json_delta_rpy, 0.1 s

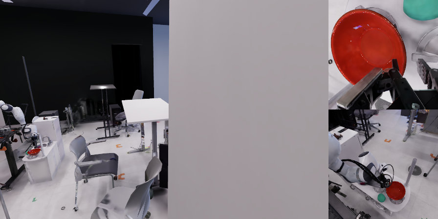R 615 -50 92, 9 -37 -93, -23 90 -38, 34. Camera 1980 -2633 1281, 22 94 -26, 97 -23 0

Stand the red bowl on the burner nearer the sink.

{"arm": {"position": {"x": 0.4, "y": -1.9, "z": -4.9}}}
